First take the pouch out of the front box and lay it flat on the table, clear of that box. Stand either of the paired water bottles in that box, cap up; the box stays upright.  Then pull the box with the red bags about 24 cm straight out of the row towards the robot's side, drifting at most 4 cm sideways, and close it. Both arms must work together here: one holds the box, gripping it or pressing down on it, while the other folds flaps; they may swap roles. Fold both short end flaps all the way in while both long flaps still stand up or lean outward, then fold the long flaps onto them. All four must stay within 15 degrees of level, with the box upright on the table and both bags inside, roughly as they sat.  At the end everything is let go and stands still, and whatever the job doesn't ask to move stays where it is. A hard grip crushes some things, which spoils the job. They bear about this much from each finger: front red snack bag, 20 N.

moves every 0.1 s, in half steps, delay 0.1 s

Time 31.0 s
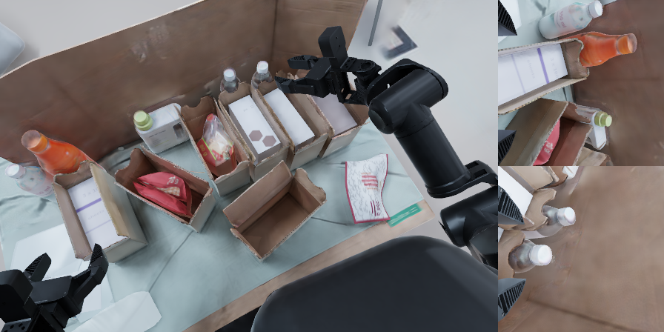C570 R525666382429550550558501582060e610642280 L416660271485559579598499519095e472647164

R490502507
R496500505
hold
hold
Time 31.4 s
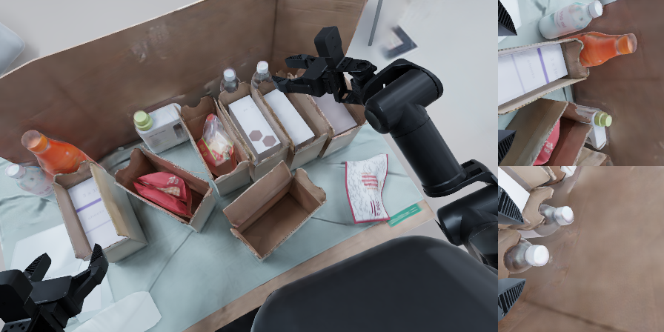C570 R523666382429550550558501581060e609642281 L416660271485559579598499519095e472647164

hold
R486512516
R472524531
R464528536500500500496
R465528539
R462528535498498499489
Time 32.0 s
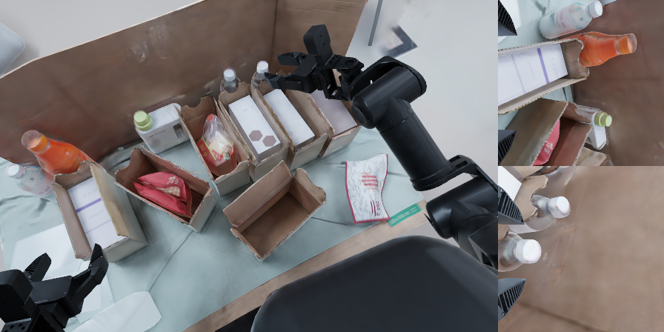C570 R518670389430550551559500581058e603642285 L416660271485559579598499519095e472647164

R462530531498498499491
R473520521500500500490
R484514510500500500493
R495506506500500500460
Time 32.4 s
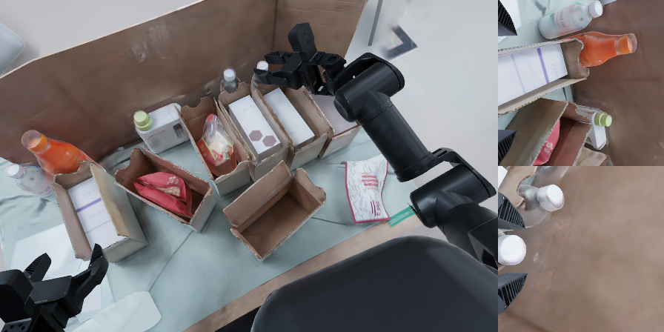C570 R511675394429550550558500582047e597641290 L416660271485559579598499519095e472647164

R497500501500500500460
R500500500500500500464
R500502500500500500467
R500502500500500500467
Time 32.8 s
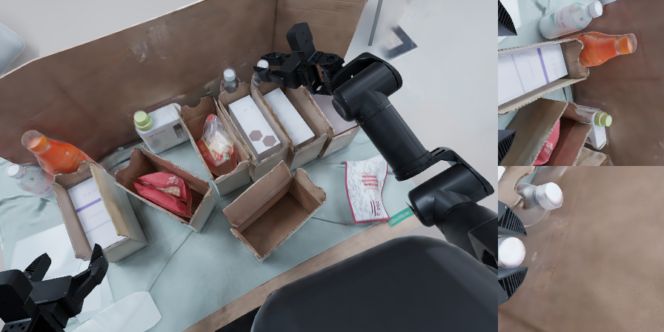C570 R511676395429550550558500582034e596641290 L416660271485559579598499519095e472647164

R500500500500500500467
R498478504
R495458506
R494422508
R493388510
R496370514505500502490
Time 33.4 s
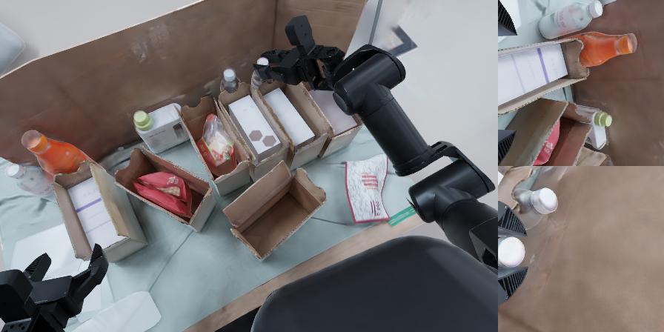C570 R511669394430553549558501582034e596639293 L416660271485559579598499519095e472647164

R497370512505500502490
R496372509507500503490
R499374508505500504490
R499374508
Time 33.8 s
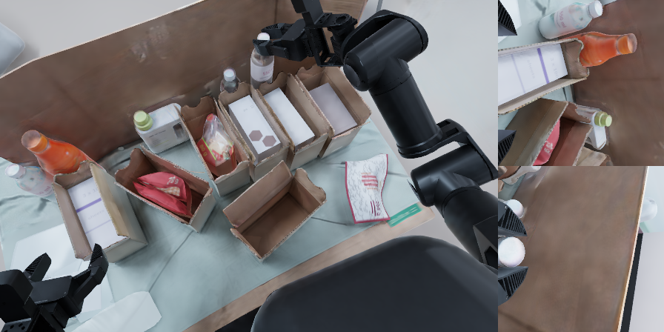C570 R510648394430553549558501581034e595634299 L416660271485559579598499519095e472647164

R498372510505500502490
R499372508507500503490
R499374506507500503490
R499418506505500504490
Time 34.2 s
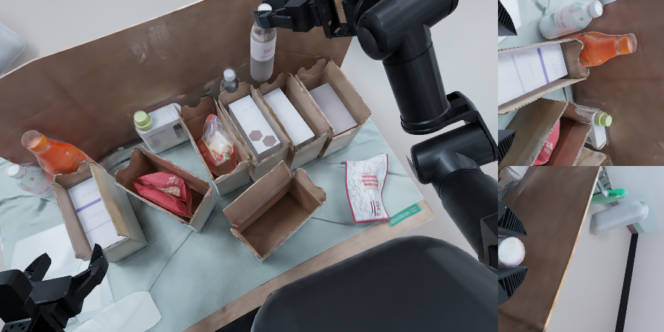C570 R510627395430553549558501581034e592626306 L416660271485559579598499519095e472647164

R499458506
R501488503
R499488502
R499488502
R501488503
R499490502
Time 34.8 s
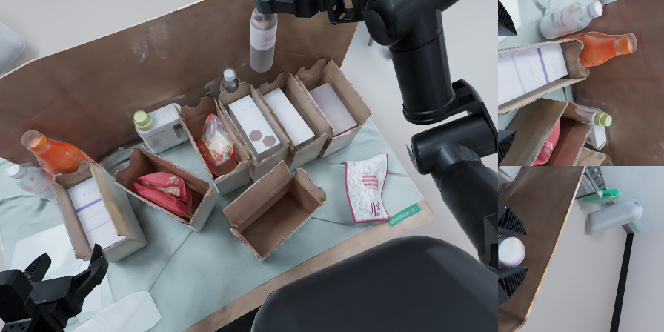C570 R510620395430551550558501581034e591623309 L416660271485559579598499519095e472647164

R499492502
R500496500
hold
hold
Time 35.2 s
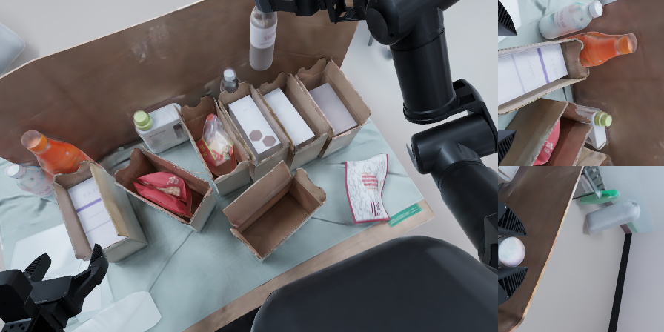C570 R510619396430550550558500581034e592623309 L416660271485559579598499519095e472647164

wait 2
R504500471500492500490
R507500442500486500490
R510504430501484498490
R510506430501484498490
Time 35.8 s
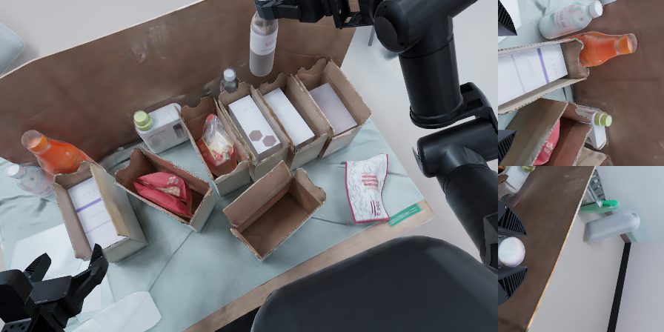C570 R510618388426550545552500585034e595624307 L416660271485559579598499519095e472647164

R513504429499484497490
R513504429498482499490 Le490492489
R511504432500484500490 Le489492486
R511506432500484500490 L497500497
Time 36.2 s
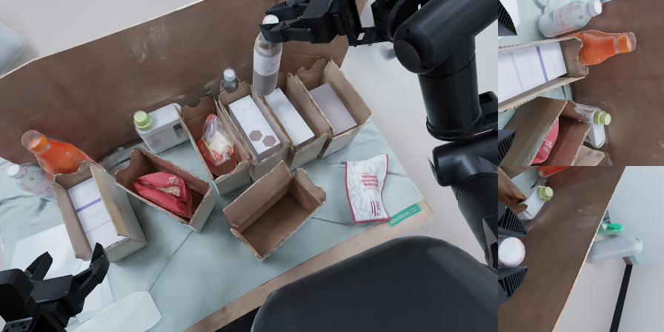C570 R512618373421550535541500591034e603626303 L416660271486559580598499519095e471647163

R511504428500482500490e549498480
R511504432501484498490e550494481
R515504439501486498490
R513504433500484500490
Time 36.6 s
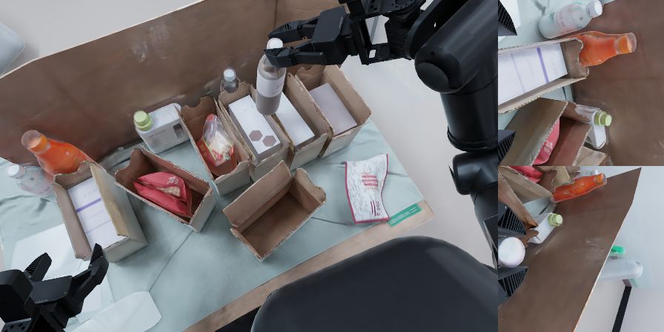C570 R514619358417550525529500596034e612627299 L416660271485559580598499519095e471646162

R510504430500484500490 Le489490486
R511504432501484498490 Le487490485
R512504431499484497490e540490479 L495502496
R512504431498484499490e543488478
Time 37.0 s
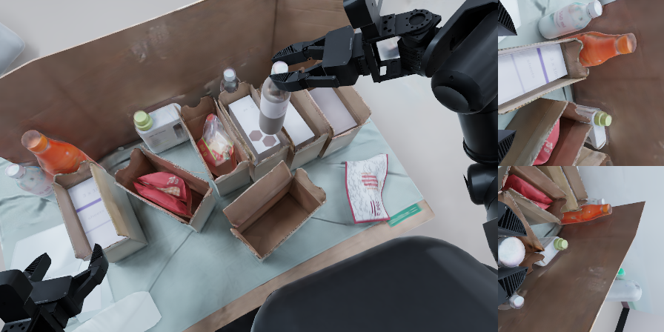C570 R515618343415550514516500599034e618627294 L416659271485559579598499519095e469645161

R512504435500484500490
R511506432500484500490
R510506430499484497490
R512504431499484497490 Le488490488
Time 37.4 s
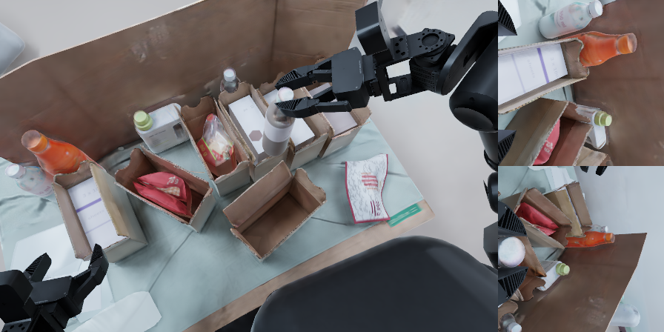C570 R517618329413550503504500600034e626626290 L416660271485559580598499519095e469645161

R511504432500484500490e538486474 Le486490487
R511504432500484500490e539484472
R513508433499484497490
R511506432498484499490
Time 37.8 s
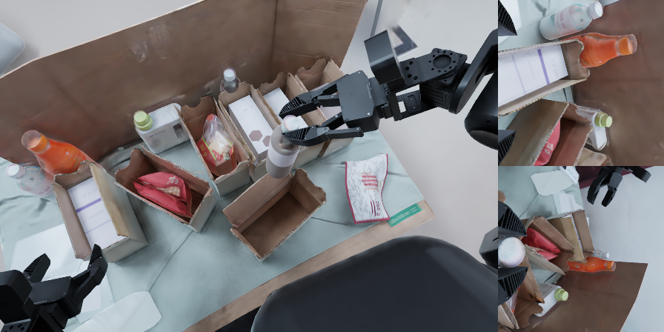C570 R519618314414550493491499600034e632624285 L416660270485559579598499519095e468644159

R510506430498484499490
R509508432498484499490
R510522434498484499490e532492459 L525500512497508501491e475486488
R509534441498486499490e537490449 L552500521493518501491e458484490
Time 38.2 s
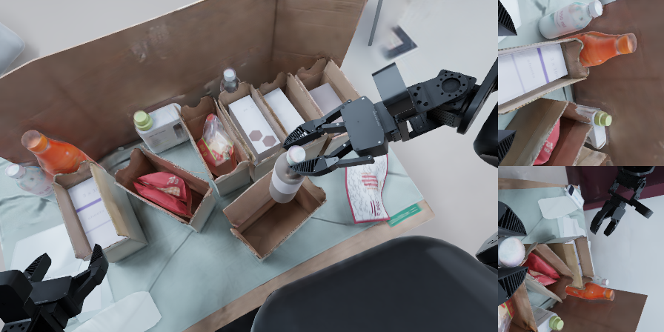C570 R521619300415550482479499598034e635624279 L417660271486559579598499518094e467644159

R510556454497490497490 L564500523491524500483
R507566466498492499490 L565498525493524501487
R505576478496496498490 L565500527493522501484
R503580484493498497490 L565502527493522501489
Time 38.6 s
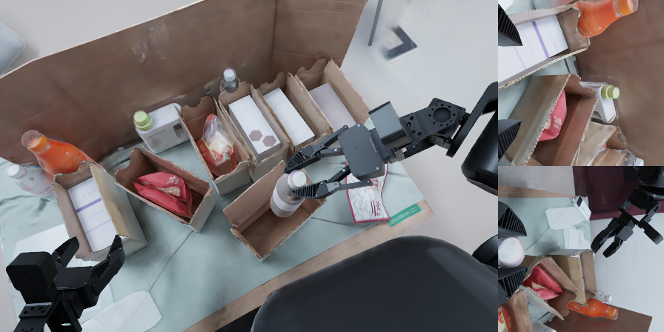C570 R522629292416550477472497596034e642622269 L428661275497564577600500504077e458641159

R501580492493500497490 L565502527495524502487
R501580492494500499490 L565504525495524502490
R503580493 L564508525493522501488
R503580493495500498490e507492484 L564510525493522501492e449492534
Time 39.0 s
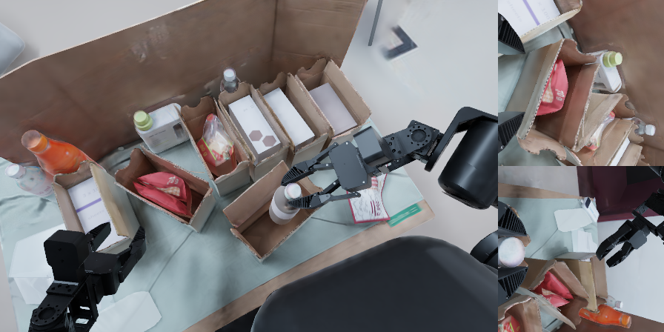C570 R522643292417550476471497596034e644622262 L441662280509568573599501488063e450640164

R501580494e504496491 L563512526493522501490e448490536
R502580495 L557518524492520503493
R503580493494502499490 L560520523492522503491
R501578492 L562520524493522501494
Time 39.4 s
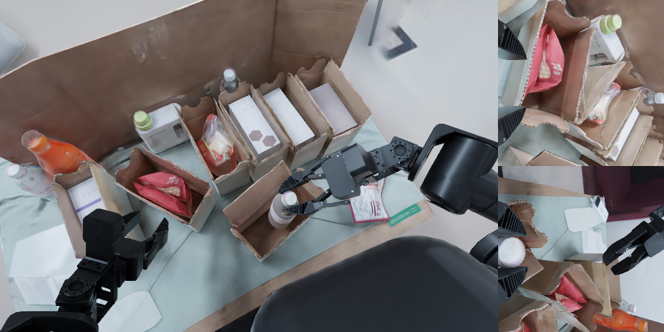C570 R522658292417550476471498596034e645622259 L454665285518572567596501473052e441639172

R501572492 L557522524492520503493
R501564494 L558524522492520503495
R500546496 L558524522492520503494e464490554
R500534496 L556526521492520503500e465488557
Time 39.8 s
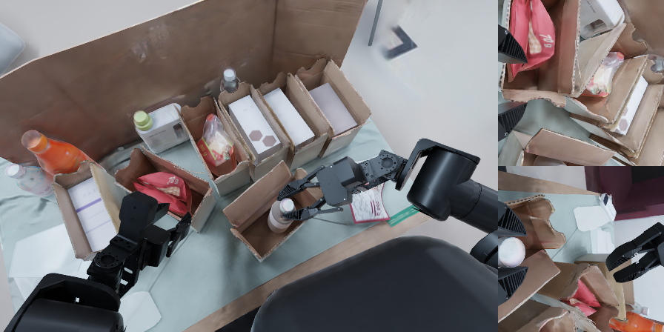C570 R522671291417550476472499596034e643624257 L466670290527576559591500459044e436639182

R500516496498500499517 L531514514497512503500
R500508496498500499517 L511502505
R500504496498500499515
R503510497497500497507
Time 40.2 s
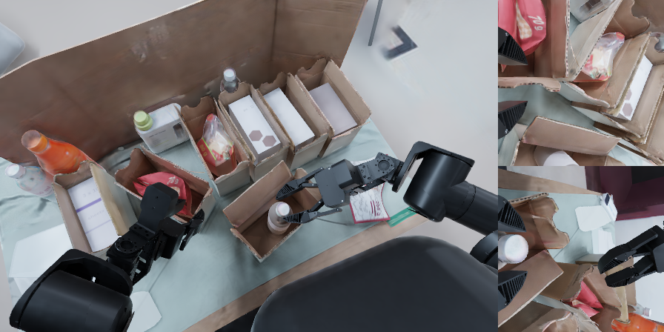C570 R522673291417550476471499596046e642625257 L471673292530578556588500453041e432638188

R504510495
R504510495
R502508495
R502506496
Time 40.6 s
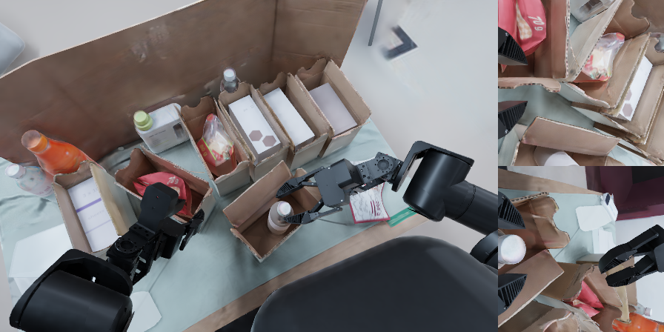C570 R522673291417550476472499596050e642625257 L471673292529578556588500453041e432638188

R505480498
R508458501
R506452505
R505474504
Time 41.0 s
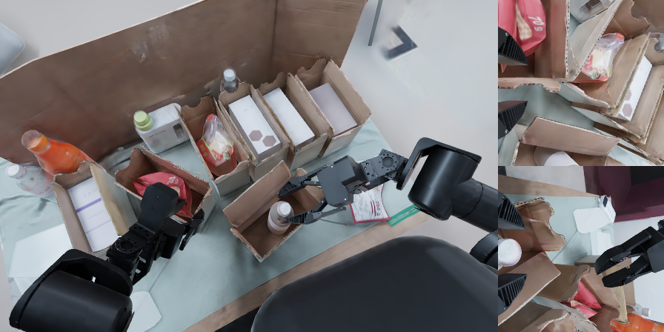C570 R523669291417550475471501596050e644624258 L471673292529578556588500453041e432638188

R504480502 Le485486500
R504478502 Le482484501
R505476504 L493502501
R505480502
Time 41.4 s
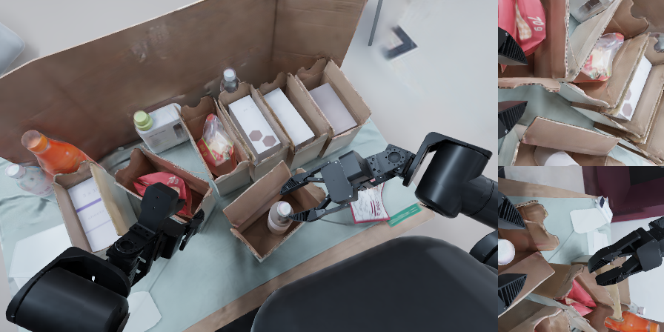C570 R524664291417550475471500596050e645622258 L471672292529578556588501453041e430636188

R504484502
R502486501
R501486503 Le479480502
R501486503 Le476478500
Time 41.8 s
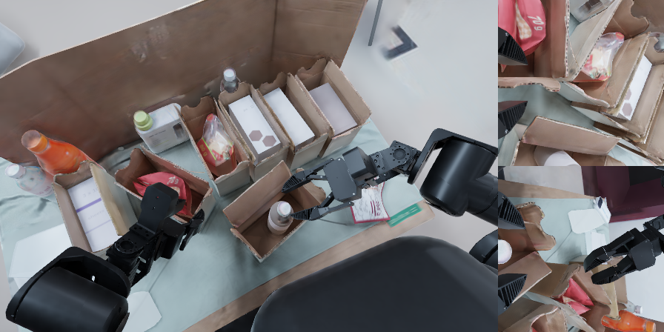C570 R524661291417550475471500596050e646621258 L472673292530578556588500453041e430636188

R504488502 L495500502
R502494501e500504491
hold
hold
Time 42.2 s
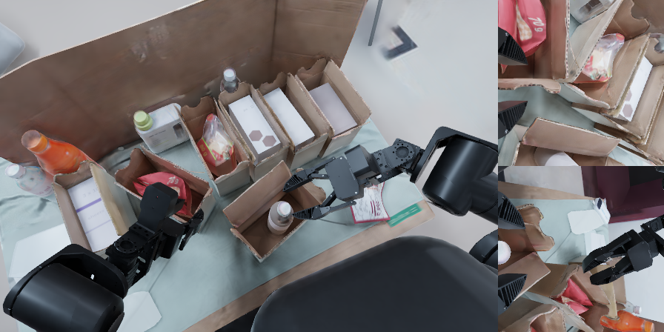C570 R525659291417551475471500596050e646621257 L471673292529578556588500453041e428634188

hold
hold
hold
hold
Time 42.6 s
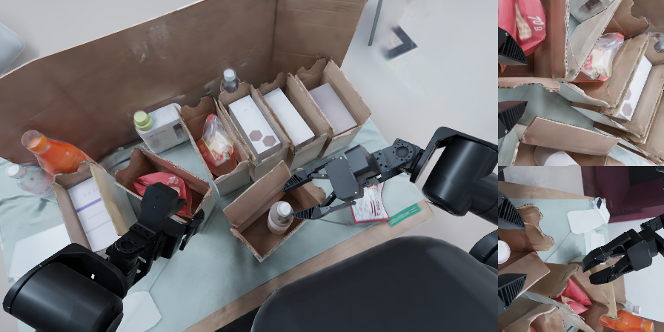C570 R525659291417550475471500596050e646621257 L471673292530578556588500453041e428634188

hold
L502522505495500502494
L504546511489500504494
L508554512487498505491
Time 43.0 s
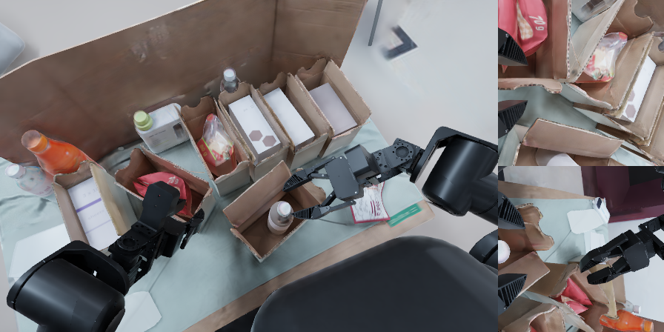C570 R525659292417550475471500596050e646621257 L471676292528579554588500453038e428634190

L508552512489498506494
L509552515489500504490e499502537
L507554514489500504493e496498538
L506550520494500504488
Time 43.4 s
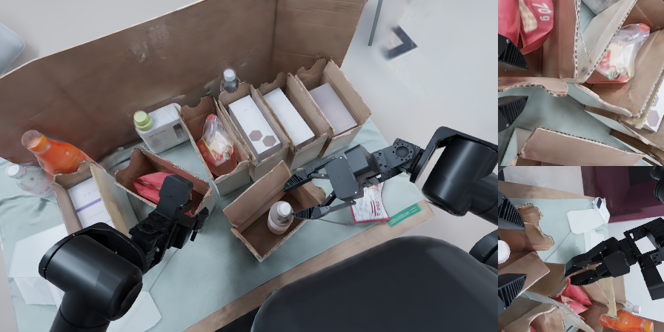C570 R525659292417550475471500596050e646621257 L472687295525585547589500454028e429637197

L510546526497500501491
L510532518498500499491
L507518510500500500494e491492511
L505508504500500500494e486488507
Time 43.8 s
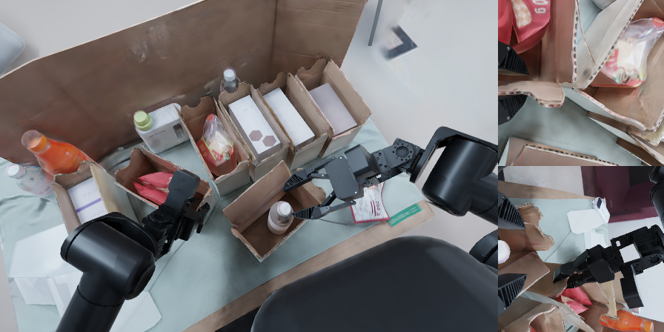C570 R525659292417550475471500596050e646621257 L474695299524586546589500454017e430637201

L497506501
L499502502500500500486
L502500501500500500487
L500500500500500500493
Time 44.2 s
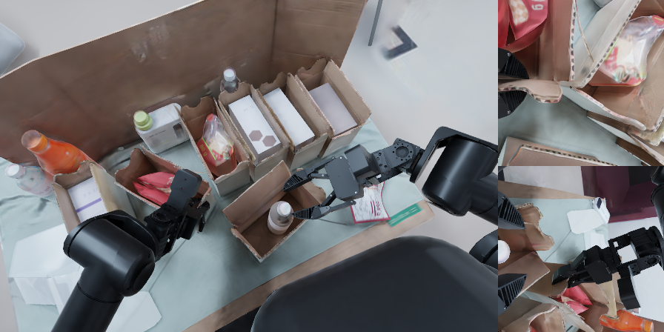C570 R525659292417550475471500596050e646621257 L474696299524586546589500454005e428636202

hold
hold
hold
L501500487500504500498
L505500474500510500498
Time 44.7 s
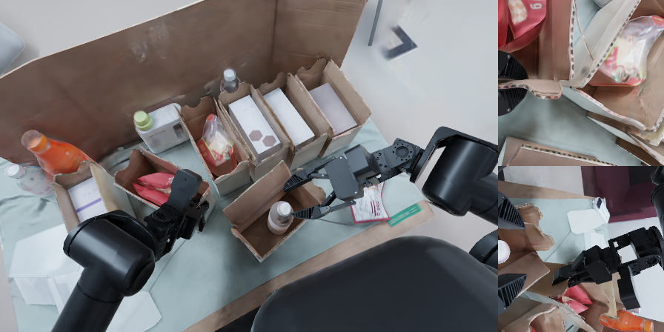C570 R525659292417550475471500596050e646621257 L474696299524586545589500454003e428635202

L507500466500512500498
L508500464500512500498
R474506499505496494495 L510500450500518500498e465460466
R448510498508492486495 L510500434500522500498e460448458
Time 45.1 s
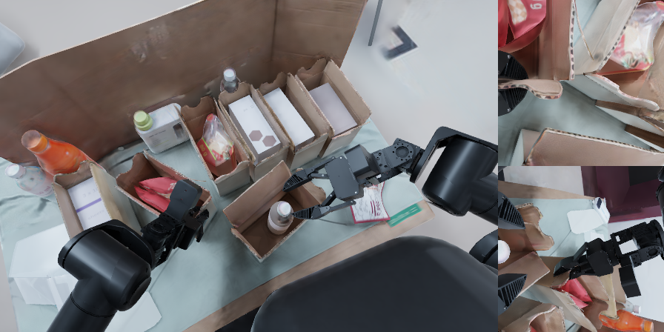C570 R524660292418552475471500596049e644622259 L475695293528586544585500447003e423630197

R432508495509490484490 L506500428500524500498
R430508494509490484492 L508500429500524500498
R431506493509488484489 L509500427500526500498
R431506493509488484492 L511500428500526500498
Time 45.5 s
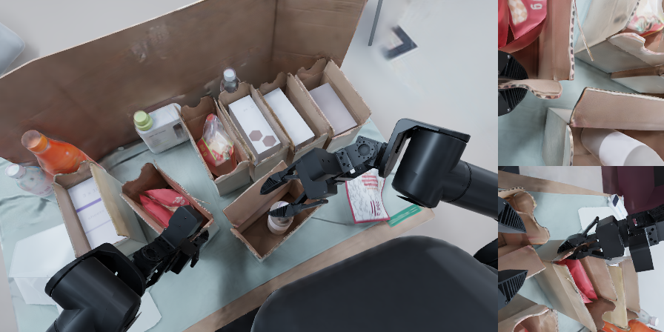C570 R512662292427563475466498594040e634628275 L476695279534586539574500433003e416619189

R431508493507488484490 L511500428498526499498
R433510493508488482493 L515500428498526499498
R434512496510488483490 L523500431500520500498
R434512496510488483492 L531500433498516499498
